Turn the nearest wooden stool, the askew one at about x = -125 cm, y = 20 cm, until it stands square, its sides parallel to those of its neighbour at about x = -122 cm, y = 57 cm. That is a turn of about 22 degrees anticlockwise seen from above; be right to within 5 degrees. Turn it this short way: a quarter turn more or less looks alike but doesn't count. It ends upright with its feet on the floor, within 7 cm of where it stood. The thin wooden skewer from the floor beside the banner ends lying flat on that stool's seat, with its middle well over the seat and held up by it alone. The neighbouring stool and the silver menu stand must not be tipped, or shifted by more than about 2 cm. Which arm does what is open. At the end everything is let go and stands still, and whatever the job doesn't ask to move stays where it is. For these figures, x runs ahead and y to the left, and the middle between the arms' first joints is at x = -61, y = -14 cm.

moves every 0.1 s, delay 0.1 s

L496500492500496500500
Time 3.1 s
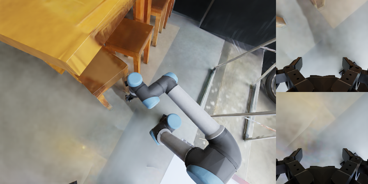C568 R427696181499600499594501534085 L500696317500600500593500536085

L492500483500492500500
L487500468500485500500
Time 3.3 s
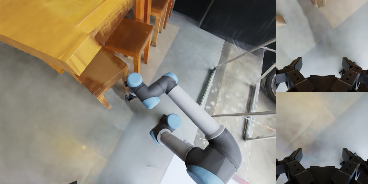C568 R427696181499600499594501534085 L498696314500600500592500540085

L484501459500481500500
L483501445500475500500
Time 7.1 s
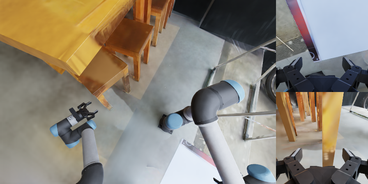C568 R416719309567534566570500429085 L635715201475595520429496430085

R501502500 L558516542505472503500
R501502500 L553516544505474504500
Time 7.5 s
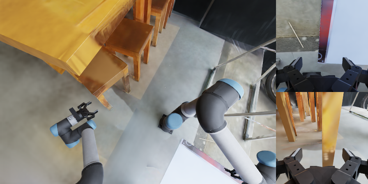C568 R416719309567534566570500429085 L655720217466593515456498410085

L533513538503481504500
L523510529503486503500
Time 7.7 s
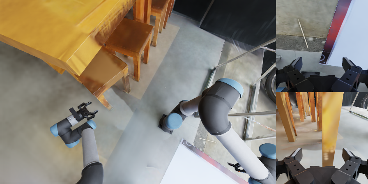C568 R416719309567534566570500429085 L662722224462592512467499406085

L519509524502488503500
L509505513501494501500
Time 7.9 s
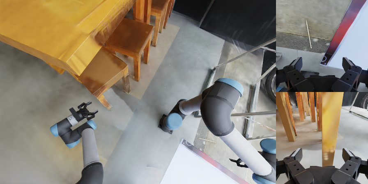C568 R416719309567534566570500429085 L666723228460591510475500403085

L504503506
hold
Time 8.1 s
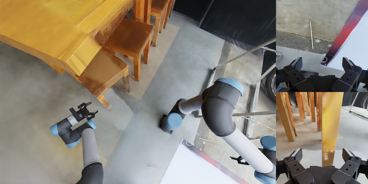C568 R416719309567534566570500429085 L667724229459591509477500403085

L499502501
L499502501
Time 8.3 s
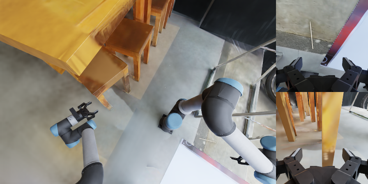C568 R416719309567534566570500429085 L667724229459591509477500403085

L499502501
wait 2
R508503500
R516505501
R528507508
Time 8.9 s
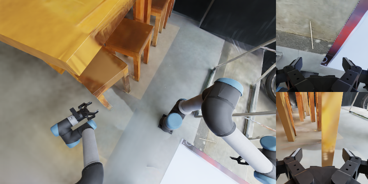C568 R419721309567534566570499429085 L667724229459591509477500403085

R533506514
R534505521
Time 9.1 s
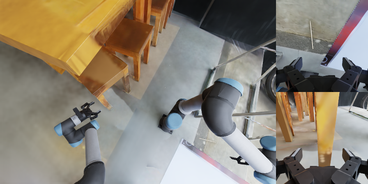C568 R425722311567534566570499429085 L667724229459591509477500403085

R529504523
R522502522500499500483
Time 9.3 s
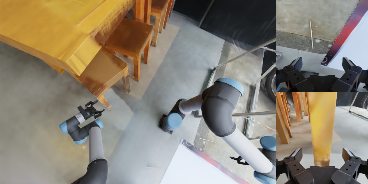C568 R430723315567534566570499429085 L667724229459591509477500403085

R517501519500499500483
R509500511500500501460
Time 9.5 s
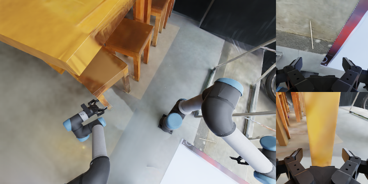C568 R434723319567534566571499429069 L667724229459591509477500403085

R503499505501500501460
R499498501501500501460
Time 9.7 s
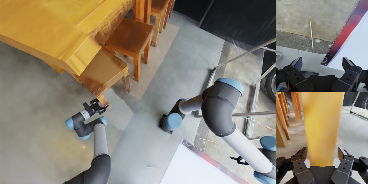C568 R435724320567535566570499429051 L667724229459591509477500403085

R499497501501500500460
R499498500500500500460
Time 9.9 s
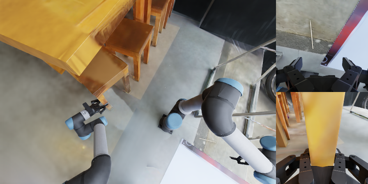C568 R435724320567534566570500429040 L667724229459591509477500403085

R499498500500500500460
R499498500500500500460
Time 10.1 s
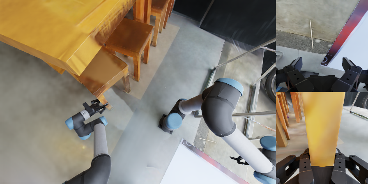C568 R435724320567534566570499429040 L667724230459591509477500403085

R499498500
R499498500
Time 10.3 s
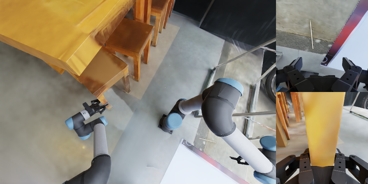C568 R435724320567534566570499429040 L667724230459591509477500403085

R499498500
R499498500
R499498500
R501496500500499500490
R502494500501498500490
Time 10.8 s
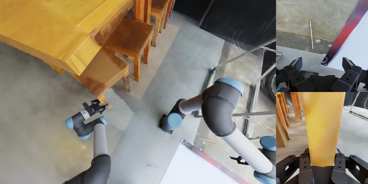C568 R435724320567534566570499429040 L667724230459591509477500403085

R505494500501497500490
R506494500501496501490
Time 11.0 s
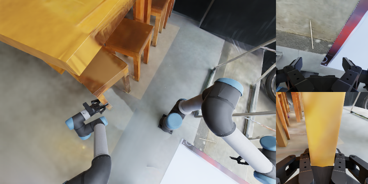C568 R435723320566534567572499430040 L667724230459591509477500403085

R509494500500495501490
R510494500501494501490
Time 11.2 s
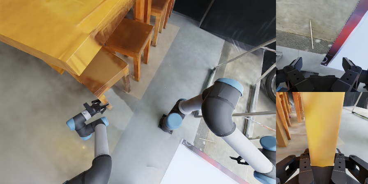C568 R437723320564535569574499432040 L667724230459591509477500403085

R511494500501494500490
R512494500501493500490
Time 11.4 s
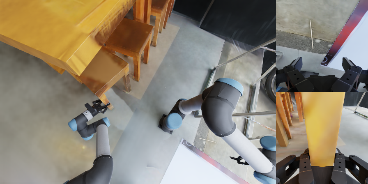C568 R439723320561535571576499435040 L667724230459591509477500403085

R513494500501492500490
R514494500501492501490
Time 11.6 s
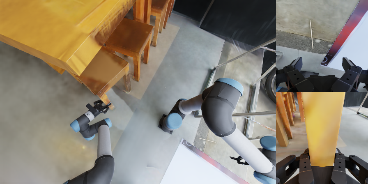C568 R442723320558535574579499439040 L667724230459591509477500403085

R514494501501492501490
R514493501501492501490
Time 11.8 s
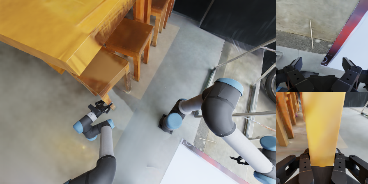C568 R444724320554535576582499442040 L667724230459591509477500403085

R514492502502491501490
R513492502502491501490
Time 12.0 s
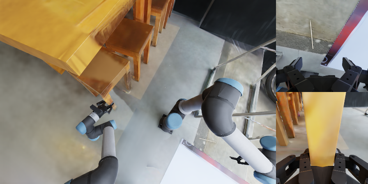C568 R447724320550535579585499447041 L667724230459591509477500403085

R512492502502492501490
R511492502501492500490
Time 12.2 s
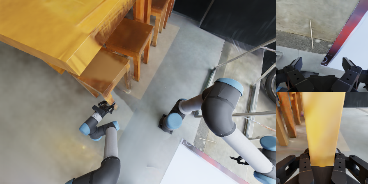C568 R449723321546535582587499451041 L667724230459591509477500403085

R511492502501493500490
R510492503502493500490
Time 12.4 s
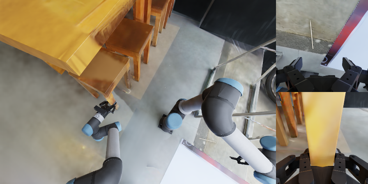C568 R452723321542535583589498455041 L667724230459591509477500403085

R508493502502494501490
R507493502502495501490
